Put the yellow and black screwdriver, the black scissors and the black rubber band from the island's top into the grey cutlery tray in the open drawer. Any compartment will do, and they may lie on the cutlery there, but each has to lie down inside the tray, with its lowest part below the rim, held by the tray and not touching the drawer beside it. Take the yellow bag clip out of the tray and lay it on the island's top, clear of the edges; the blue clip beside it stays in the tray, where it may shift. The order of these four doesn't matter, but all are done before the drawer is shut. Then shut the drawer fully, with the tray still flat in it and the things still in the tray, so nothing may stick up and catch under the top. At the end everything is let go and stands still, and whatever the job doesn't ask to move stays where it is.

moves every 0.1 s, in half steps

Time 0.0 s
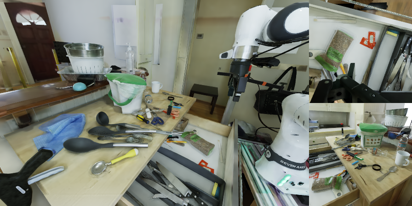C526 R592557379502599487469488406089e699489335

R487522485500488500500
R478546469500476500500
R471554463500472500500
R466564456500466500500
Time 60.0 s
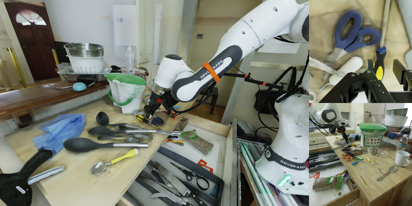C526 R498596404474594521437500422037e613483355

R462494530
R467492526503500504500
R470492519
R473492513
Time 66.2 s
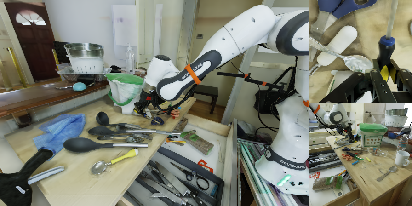C526 R484595412469592523438499422022e603489357

R545458482
R541480485
R537490489
R532490489
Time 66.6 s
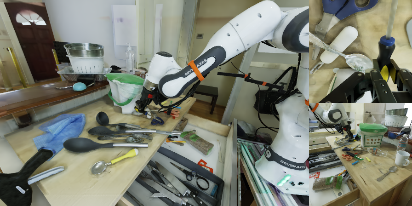C526 R485593411469592522438498421022e605488357

R530486490
R525484490
R520486492
R513490496
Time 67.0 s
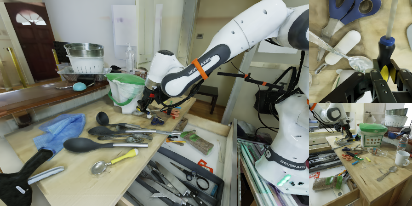C526 R488592410471593523438501421022e607486356

R505496498
hold
R496504503
R495504502
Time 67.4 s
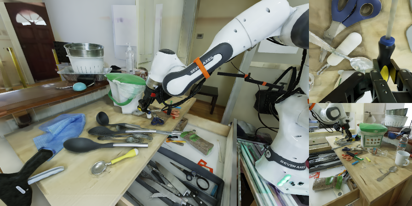C526 R490591410472593523438500422022e609485356

R495504502
R495504502
R495504502
R494502504
R494502504
R494502504
R494502504
R492502503
R492500503
R492498503
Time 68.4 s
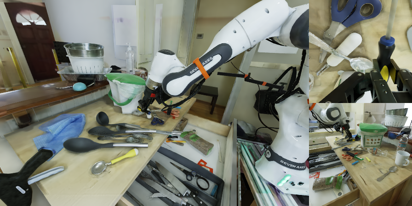C526 R489591410472593523438501422022e608485356

R495498502
hold
hold
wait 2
R521500479
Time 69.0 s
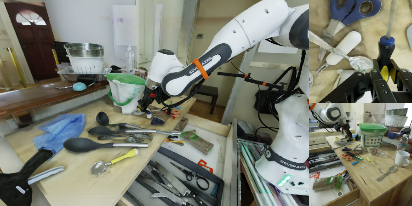C526 R489591410472593523438501422022e608485355

R544500457498498499490
R552500450
R571496435496496498490
R582492429496496500490
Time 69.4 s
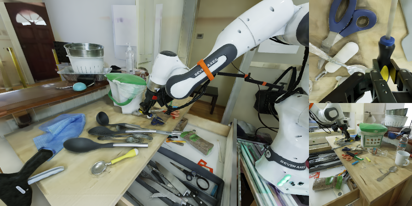C526 R492593405473593523438502422022e610484355

R589490426496496500490
R595490422496496500490
R597490419494496499490
R597490419493496501490
